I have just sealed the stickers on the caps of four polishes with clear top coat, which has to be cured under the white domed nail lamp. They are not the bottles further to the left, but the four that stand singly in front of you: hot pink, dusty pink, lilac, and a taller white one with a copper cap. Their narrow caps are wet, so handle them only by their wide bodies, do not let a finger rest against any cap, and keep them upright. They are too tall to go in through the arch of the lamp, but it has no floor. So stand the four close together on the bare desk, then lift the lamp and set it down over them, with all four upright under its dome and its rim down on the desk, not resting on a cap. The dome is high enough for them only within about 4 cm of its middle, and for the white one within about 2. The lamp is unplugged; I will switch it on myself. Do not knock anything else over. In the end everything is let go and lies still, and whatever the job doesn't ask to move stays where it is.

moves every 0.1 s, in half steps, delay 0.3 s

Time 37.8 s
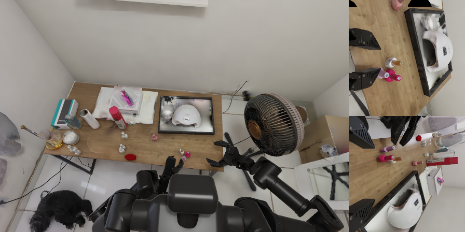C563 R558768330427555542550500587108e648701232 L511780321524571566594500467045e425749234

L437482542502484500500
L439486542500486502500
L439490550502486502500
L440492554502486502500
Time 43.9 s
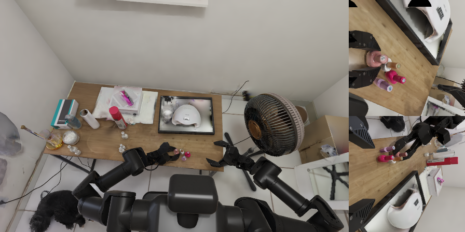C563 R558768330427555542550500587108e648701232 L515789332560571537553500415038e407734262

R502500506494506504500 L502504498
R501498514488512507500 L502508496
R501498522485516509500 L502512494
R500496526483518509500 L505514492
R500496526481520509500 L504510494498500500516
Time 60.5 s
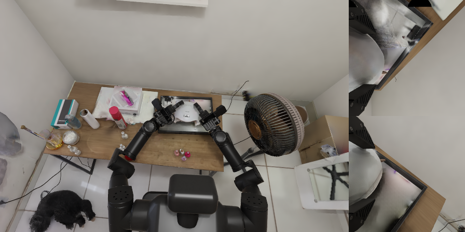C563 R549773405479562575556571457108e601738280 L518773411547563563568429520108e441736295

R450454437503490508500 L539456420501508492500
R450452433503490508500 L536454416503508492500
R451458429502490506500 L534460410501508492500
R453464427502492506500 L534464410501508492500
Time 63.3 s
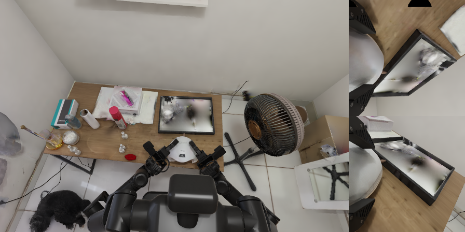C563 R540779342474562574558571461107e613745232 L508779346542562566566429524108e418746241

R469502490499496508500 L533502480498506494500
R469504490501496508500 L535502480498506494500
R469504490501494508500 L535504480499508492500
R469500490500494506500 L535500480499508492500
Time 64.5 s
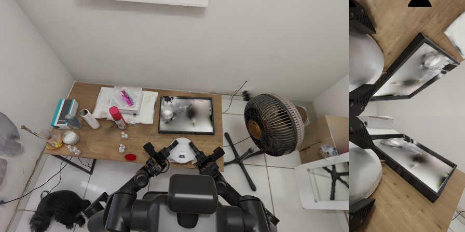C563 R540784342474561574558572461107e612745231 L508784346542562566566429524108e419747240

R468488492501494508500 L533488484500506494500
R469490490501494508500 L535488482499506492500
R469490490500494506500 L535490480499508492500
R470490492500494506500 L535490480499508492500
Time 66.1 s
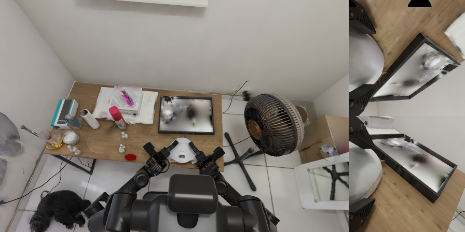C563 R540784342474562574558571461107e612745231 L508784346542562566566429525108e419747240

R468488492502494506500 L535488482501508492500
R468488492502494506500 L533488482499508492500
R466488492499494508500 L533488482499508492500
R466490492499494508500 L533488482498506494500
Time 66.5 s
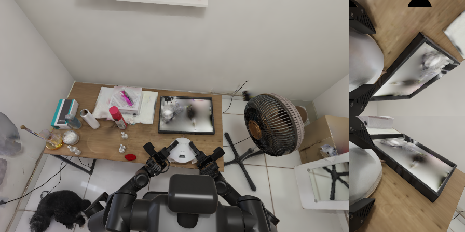C563 R540784342474562574558572461107e612745231 L508784346542562566566429524108e419747240

R466488492502494506500 L533488482500506494500
R468488492502494506500 L535486482501508492500
R468488492501494508500 L535488482501508492500
R468488492501494508500 L535488482499508492500
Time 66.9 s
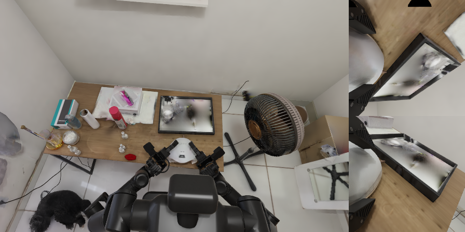C563 R540784342474562574558571461107e612745231 L508784346542562566566429525108e419747240

R468494492501494508500 L535492482499508492500
R469498490499494508500 L535498480499508492500
R469502490500494506500 L535502480501508492500
R469506490500494506500 L535504480501508492500
R469504490502494506500 L533504480499506492500
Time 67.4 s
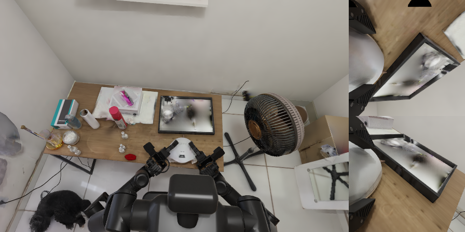C563 R540784343473561574558572462107e612745231 L508785346542562566566429525108e419747240

R467502490501496508500 L533504480499506492500
R477504488500496506514 L523506483496504496514
R485506489498498502500 L513510485496502498500
R495508490 L505510488496502500500
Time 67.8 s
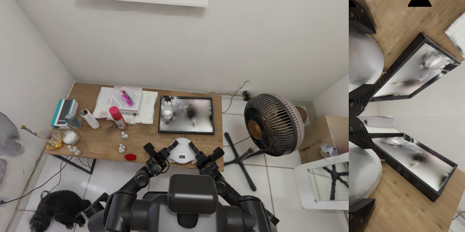C563 R540786343474561575558572462107e612745230 L508785346543561567566428523108e419747240

R505510492496500500500 L495512492
R521496489 L478498495
R537476490 L462482500
R539444489500498502500 L460446499
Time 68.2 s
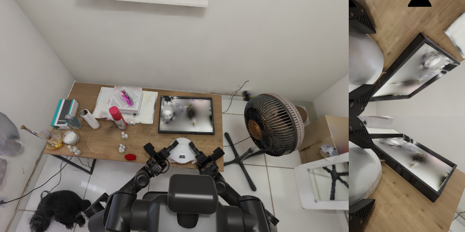C563 R540786343473561575558572462108e613744230 L508786346543561566565428523109e418746240

R531420484502496504500 L466418494500502498500
R525418488 L474414494502504494500
R521430487502498504500e529474490 L476426496502504496500
R512460493 L488460497e486486495
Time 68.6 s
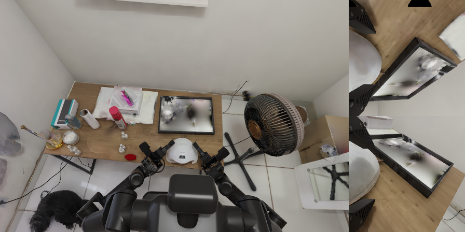C563 R546777340471561574558573462108e620740229 L501777345545562564565428524109e412741240

R506486498 L496484502e503502492
hold
hold
hold
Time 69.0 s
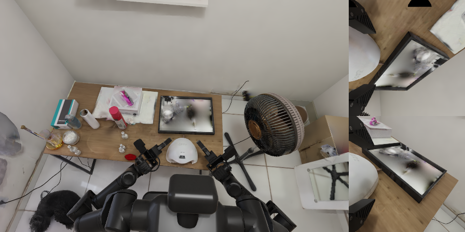C563 R549768339469560574557574463108e625736228 L498768344547561564564427522109e406737240

hold
hold
hold
hold
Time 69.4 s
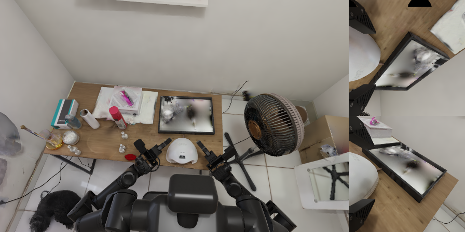C563 R549768339469560574557574463108e625736228 L498768344547561564564427522109e407737239

hold
hold
hold
hold
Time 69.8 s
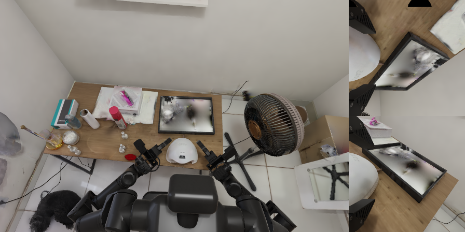C563 R549768339469560574557574463108e624736228 L498768344547561564564427523109e407737239

hold
hold
hold
hold
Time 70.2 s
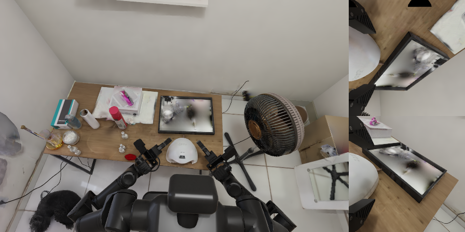C563 R549768339469560574557574463108e624736228 L498768344547561564564427523109e407737239

done
